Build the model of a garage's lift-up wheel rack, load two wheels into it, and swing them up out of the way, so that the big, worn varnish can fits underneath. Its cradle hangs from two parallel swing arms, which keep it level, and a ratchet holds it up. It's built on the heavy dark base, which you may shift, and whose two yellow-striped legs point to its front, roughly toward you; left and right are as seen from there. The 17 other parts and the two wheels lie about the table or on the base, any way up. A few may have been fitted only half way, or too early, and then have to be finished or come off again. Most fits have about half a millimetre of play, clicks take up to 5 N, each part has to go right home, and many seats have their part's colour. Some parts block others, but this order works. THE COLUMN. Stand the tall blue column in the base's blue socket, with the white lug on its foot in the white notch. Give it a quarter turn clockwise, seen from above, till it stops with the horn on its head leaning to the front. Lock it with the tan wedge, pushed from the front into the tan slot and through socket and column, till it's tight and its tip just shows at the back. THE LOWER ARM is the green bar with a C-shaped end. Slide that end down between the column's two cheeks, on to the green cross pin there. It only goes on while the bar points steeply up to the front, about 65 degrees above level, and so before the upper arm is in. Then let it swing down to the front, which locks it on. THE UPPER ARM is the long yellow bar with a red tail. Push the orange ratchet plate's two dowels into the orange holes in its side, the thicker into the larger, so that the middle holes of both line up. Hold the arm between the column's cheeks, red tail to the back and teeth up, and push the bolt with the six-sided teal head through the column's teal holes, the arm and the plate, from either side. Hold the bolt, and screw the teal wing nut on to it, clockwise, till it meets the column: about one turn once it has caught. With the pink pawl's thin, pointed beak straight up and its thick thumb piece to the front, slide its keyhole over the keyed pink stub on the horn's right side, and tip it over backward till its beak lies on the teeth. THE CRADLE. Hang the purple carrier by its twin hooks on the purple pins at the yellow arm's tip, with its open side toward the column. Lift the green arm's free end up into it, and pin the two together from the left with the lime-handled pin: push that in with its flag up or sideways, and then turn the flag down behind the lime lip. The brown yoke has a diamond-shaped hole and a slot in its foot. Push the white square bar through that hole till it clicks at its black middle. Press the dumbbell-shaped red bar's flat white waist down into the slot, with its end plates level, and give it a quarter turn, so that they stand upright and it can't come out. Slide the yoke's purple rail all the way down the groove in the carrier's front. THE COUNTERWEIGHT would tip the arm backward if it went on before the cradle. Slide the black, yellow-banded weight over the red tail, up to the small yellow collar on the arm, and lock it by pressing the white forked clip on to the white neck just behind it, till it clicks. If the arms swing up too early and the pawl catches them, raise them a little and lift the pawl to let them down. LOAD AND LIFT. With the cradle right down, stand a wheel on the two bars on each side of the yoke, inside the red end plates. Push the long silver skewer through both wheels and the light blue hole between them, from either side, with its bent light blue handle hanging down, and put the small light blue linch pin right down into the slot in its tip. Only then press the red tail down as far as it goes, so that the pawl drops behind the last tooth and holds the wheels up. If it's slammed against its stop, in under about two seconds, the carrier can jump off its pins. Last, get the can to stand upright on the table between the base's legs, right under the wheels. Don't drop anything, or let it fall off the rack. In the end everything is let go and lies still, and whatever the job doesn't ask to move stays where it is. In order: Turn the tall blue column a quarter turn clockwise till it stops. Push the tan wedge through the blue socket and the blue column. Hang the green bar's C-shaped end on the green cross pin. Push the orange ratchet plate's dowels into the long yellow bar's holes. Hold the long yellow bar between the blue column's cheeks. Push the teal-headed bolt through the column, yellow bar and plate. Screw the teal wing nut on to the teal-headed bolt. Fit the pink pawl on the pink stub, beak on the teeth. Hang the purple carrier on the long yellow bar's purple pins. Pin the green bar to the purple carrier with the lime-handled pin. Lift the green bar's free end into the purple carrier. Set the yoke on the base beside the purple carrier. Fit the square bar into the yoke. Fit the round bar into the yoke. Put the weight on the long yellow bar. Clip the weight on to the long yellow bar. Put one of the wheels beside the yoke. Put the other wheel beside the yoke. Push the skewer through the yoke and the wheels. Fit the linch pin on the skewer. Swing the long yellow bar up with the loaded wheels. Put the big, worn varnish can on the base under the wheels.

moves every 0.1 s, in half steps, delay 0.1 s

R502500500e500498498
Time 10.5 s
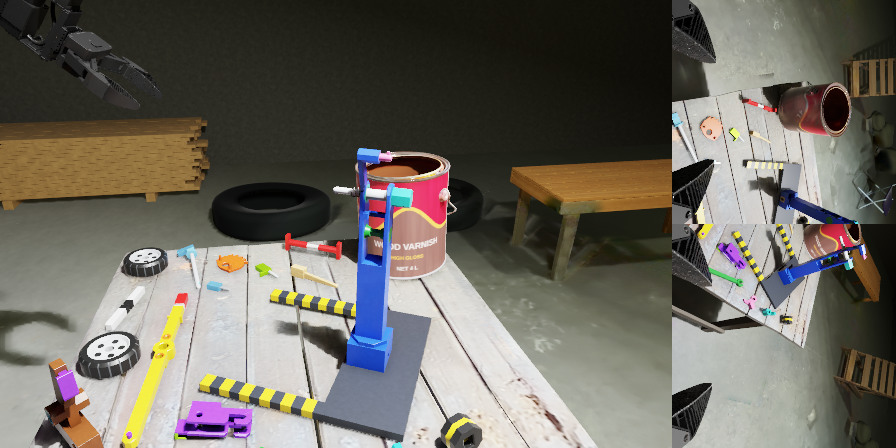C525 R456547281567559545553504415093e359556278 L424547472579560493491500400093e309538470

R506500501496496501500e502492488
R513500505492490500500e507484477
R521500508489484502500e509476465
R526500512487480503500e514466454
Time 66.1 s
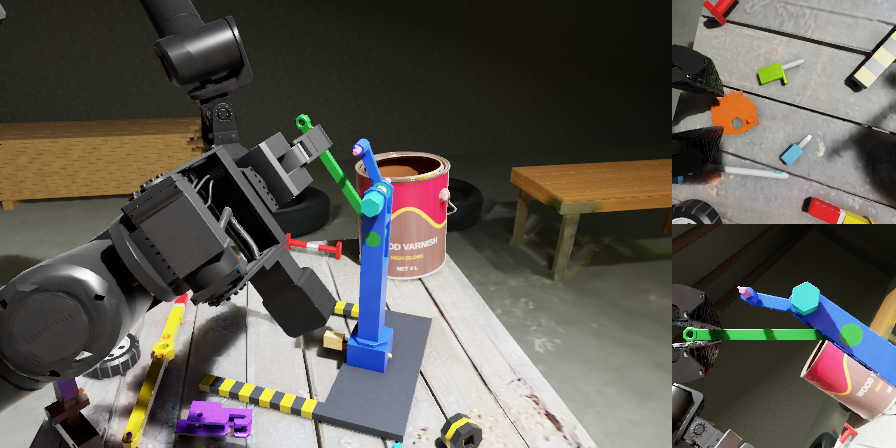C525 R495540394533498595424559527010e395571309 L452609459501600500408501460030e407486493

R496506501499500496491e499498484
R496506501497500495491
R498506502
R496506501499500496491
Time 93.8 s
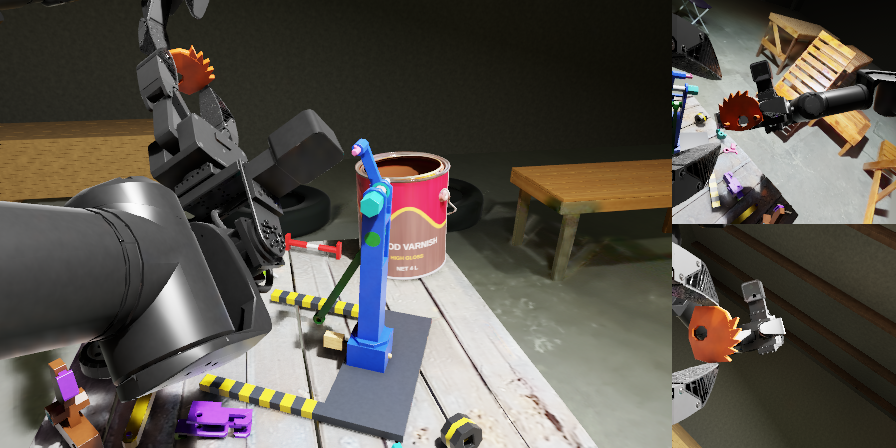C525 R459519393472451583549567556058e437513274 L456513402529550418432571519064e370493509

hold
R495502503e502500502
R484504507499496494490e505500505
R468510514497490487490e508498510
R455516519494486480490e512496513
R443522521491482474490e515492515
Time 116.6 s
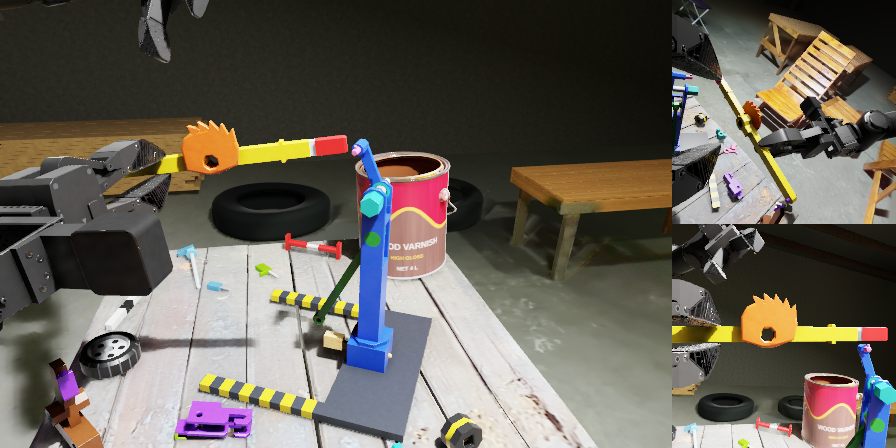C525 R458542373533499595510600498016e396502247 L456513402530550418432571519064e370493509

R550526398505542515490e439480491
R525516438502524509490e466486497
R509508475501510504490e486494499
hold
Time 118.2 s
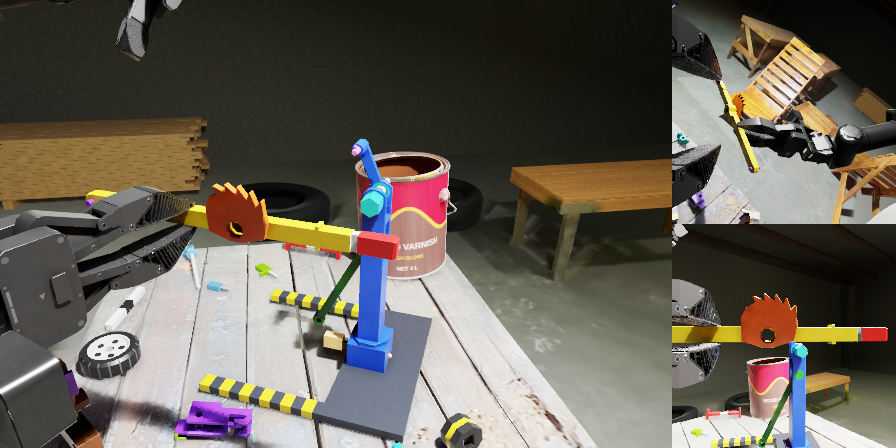C525 R467547355556500583499600500016e385499245 L451510389519536409431571514064e376492508

L438470399449522530500e572502480
L448460409443516537500e575508475
L461454424439512546500e580514470
L485450444437506554500e583518464
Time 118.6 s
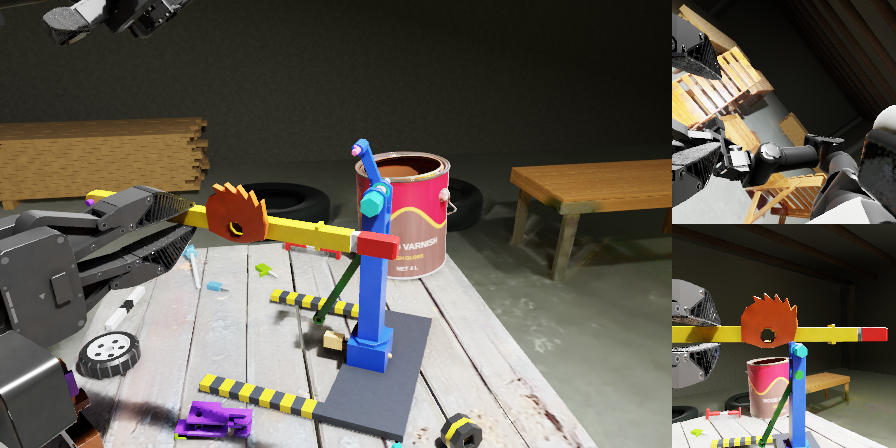C525 R467547355556500583499600500016e385499245 L440500370502499400419558498064e389493504

L516462464440496561500e580524460
L545482481445488568500e577530455
L570512496450482573500e574534450
L588546508458478575500e570538447
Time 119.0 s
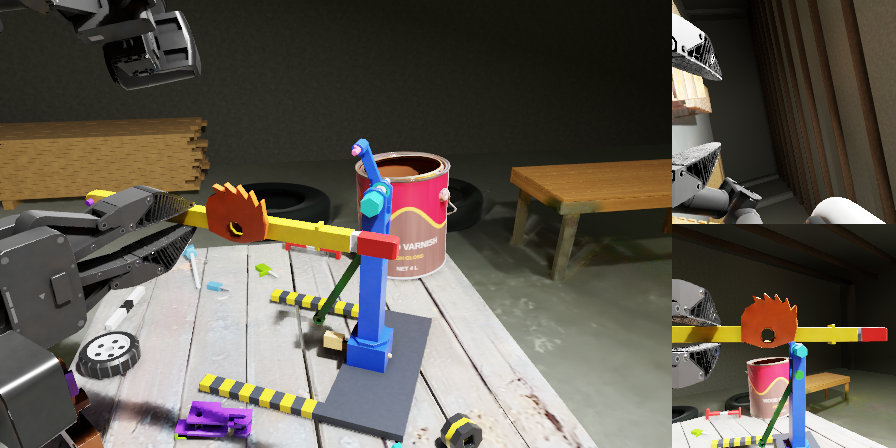C525 R467547355556500583499600500016e385499245 L446490365518460410404513475064e405497496

L595580514466474575500e563540446
L590608519475472572500e554540446
L577626522481474570500e546540448
L563634523489474563500e537536453
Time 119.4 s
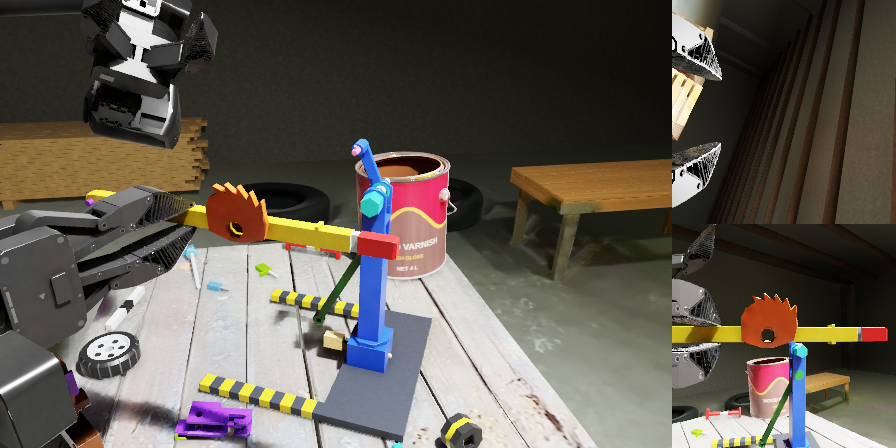C525 R467547355556500583499600500016e385499245 L464502369552456427415463462064e416504486

L544628522493476554500e529532457
L527612518497482542500e524528464
L515588515500488531500e516520475
L506554509500492518500e509512486
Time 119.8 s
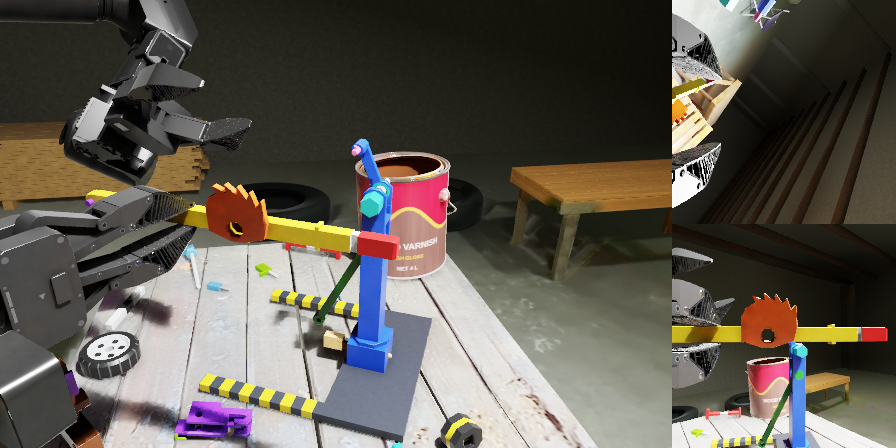C525 R467547355556500583499600500016e385499245 L475527375578479442446431452064e422510478

L500526502500498508500e504506493
L496508497
L498504500
hold
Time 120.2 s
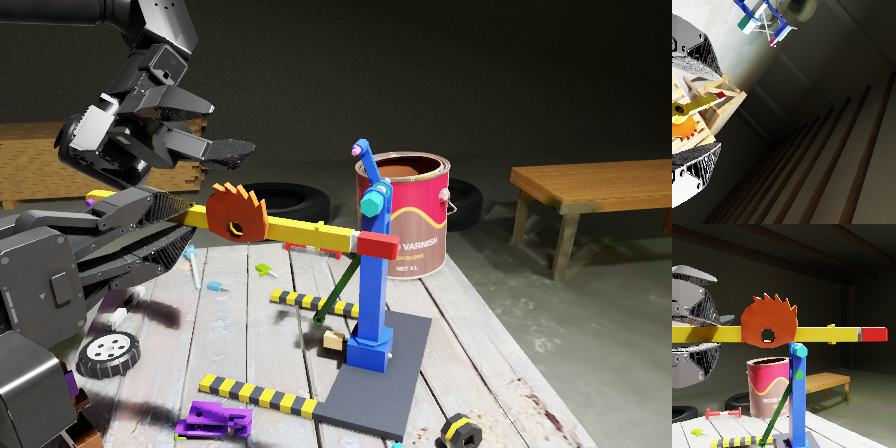C525 R467547355556500583499600500016e385499245 L476532376581484443451428451064e423511476

hold
L504500499500498502500e501504496
L522502501496492507500e504508493
L543502499493486513500e505518485
L559506500490480520500e506526479
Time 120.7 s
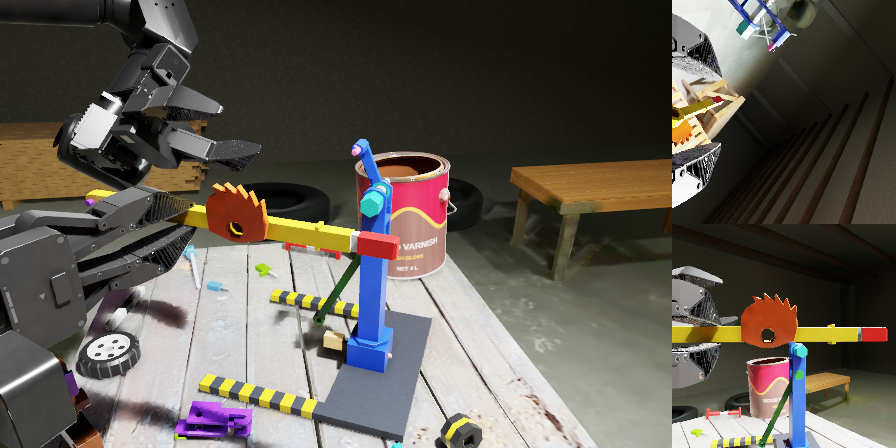C525 R467547355556500583499600500016e385499245 L479533376583486447456426450064e423512475

L569508502484474527500e507532475
L573510503481472533500e508538471
L571516505478470538500e506538471
L563520509474470544500e504538470
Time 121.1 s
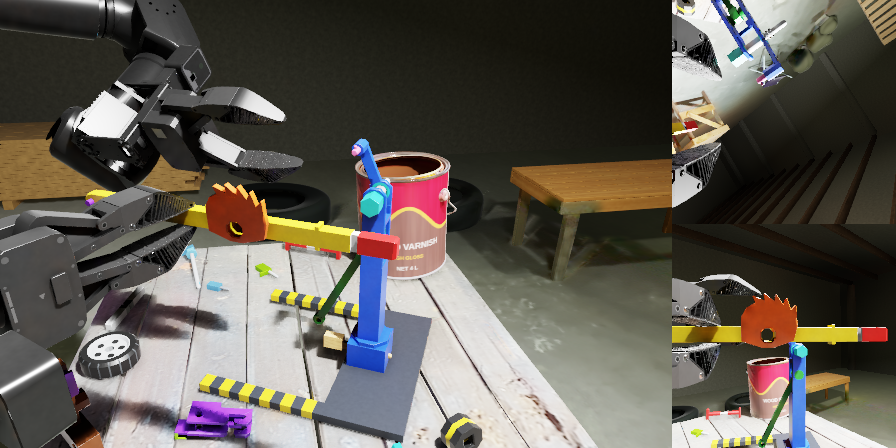C525 R467547355556500583499600500016e385499245 L493537378594501465483414452064e425518471

L553528509474474548500e502538472
L541530509472476547500e499536475
L527532506472480547500e497534475
L515532499474484544500e496532479
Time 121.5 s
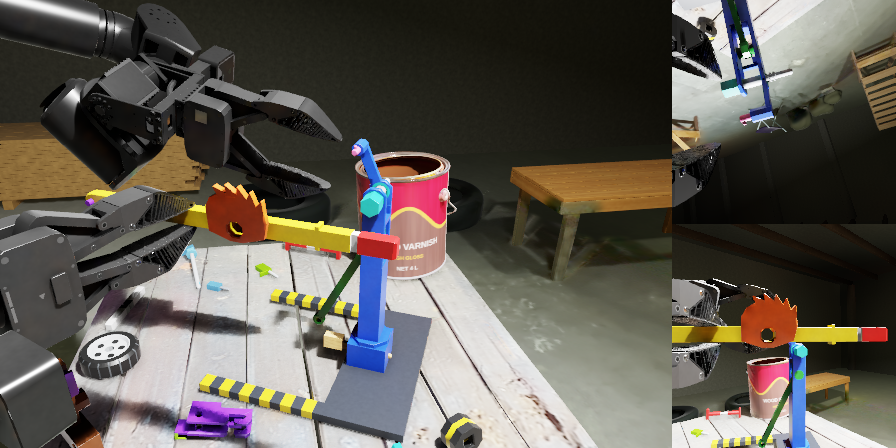C525 R467547355556500583499600500016e385499245 L503545381593530480522408467064e425525465

L506524499478488536500e495526483
L501518496482492527500e497520487
L500510498488496518500e497512493
L500504498494498507500e499506496
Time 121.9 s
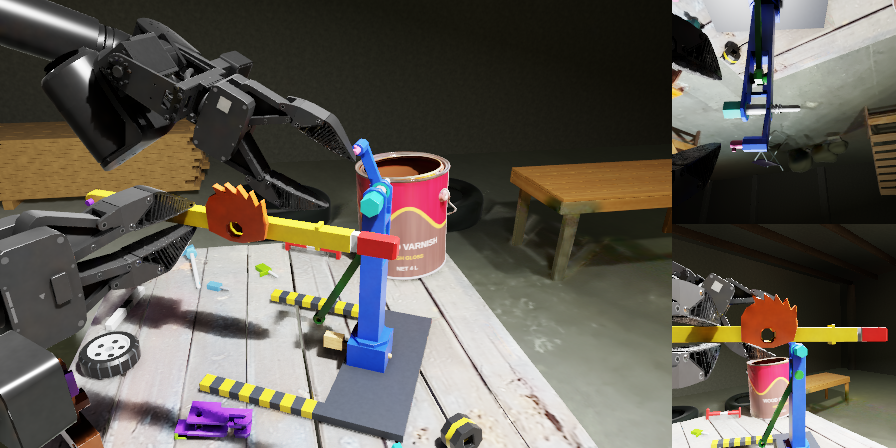C525 R467547355556500583499600500016e385499245 L504549381586547481544412481064e425529462

hold
hold
L498504500
L498504500
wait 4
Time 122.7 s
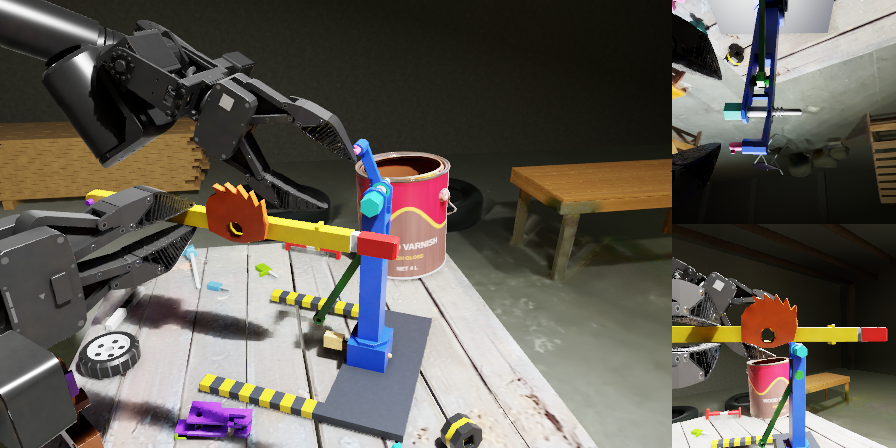C525 R467547355556500583499600500016e385499245 L504550380585549481547413484064e424530462

hold
L502502498500500500476
L507504497500500500476
L509504498500500500480
L509502498500500500492
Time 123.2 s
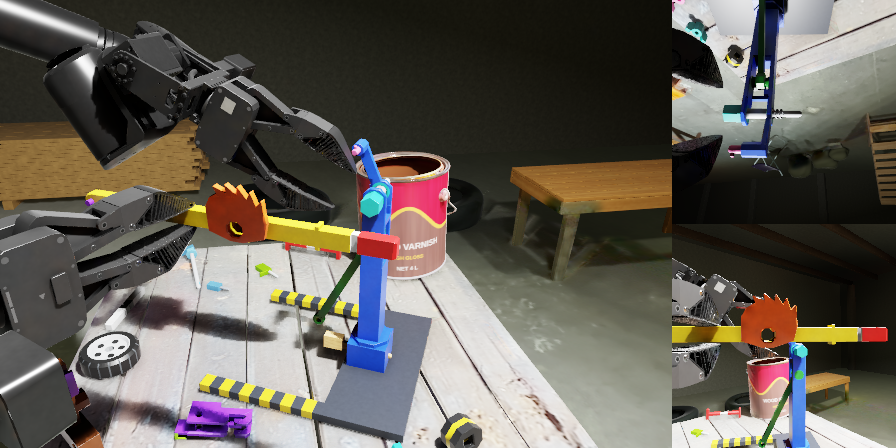C525 R467547355556500583499600500016e385499245 L504551380585550481547413483048e424530462

L509500498e491524494
L509500496e489526492
L506504499
L506500499
